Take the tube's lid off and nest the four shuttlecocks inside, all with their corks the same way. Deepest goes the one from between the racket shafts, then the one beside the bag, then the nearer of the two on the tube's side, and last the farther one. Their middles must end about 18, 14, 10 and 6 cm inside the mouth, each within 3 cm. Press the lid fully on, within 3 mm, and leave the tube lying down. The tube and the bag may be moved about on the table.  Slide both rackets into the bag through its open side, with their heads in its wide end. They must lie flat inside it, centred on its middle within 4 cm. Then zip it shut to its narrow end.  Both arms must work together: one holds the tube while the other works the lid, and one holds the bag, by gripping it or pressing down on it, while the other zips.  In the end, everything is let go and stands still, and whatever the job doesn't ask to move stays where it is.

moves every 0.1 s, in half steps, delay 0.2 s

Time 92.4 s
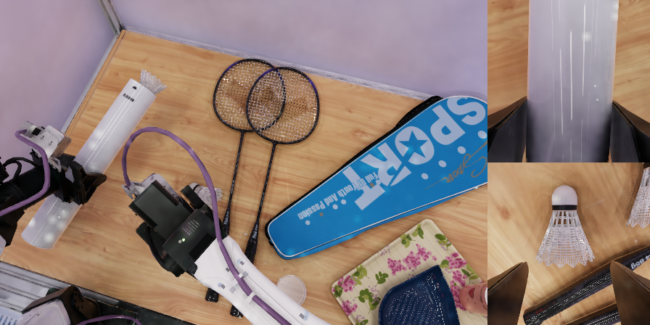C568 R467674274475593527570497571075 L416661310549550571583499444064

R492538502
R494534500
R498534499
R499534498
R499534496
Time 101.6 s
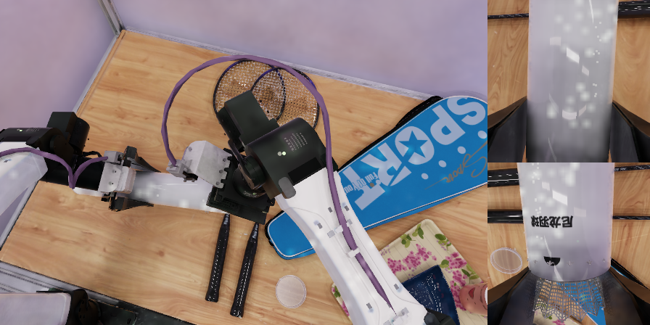C568 R501645285474596506522499598052 L453659298588548494485516402064

R489508497500498494500
R489508497500498494500
R489508497500498494500
R491506496
R491504498
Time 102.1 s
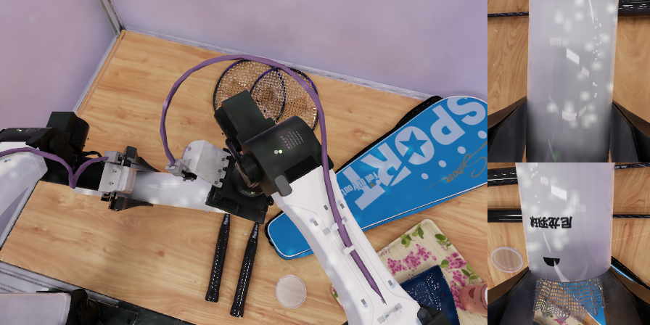C568 R501646285476597507522499598052 L453660298587548494485516402064

R491502498 L504496499
R492500500 L504496499
R494500502 L504496499
R494500502 L502496499
R494500502 L504496499
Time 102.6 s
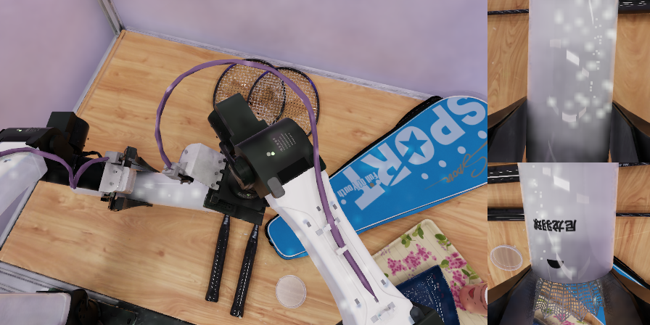C568 R500646285477597507522498598052 L452660298587549494485516402064

R494500500 L502496499
R494500500 L504496499
R496500499 L504496499
L504496499
R496500499 L504496499
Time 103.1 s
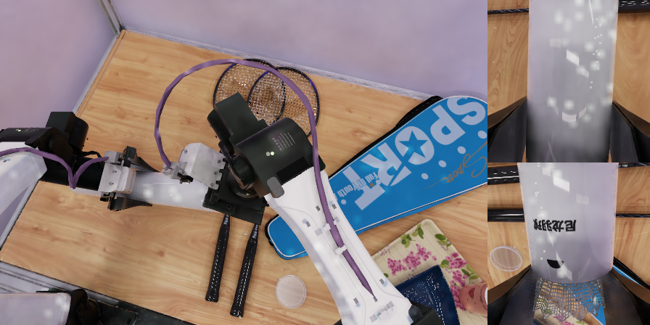C568 R500646285477597507522498598052 L452660298587549494485516402064

L504496499
L504496499
L504496499
L504496499
L504496499
L504496499
R496500501501498502523 L504496499
R496502501501498502523 L504496499
R496500501501498502519 L502496499
hold
R516502500 L493508506
R524504498498502492500 L491512506504500507500
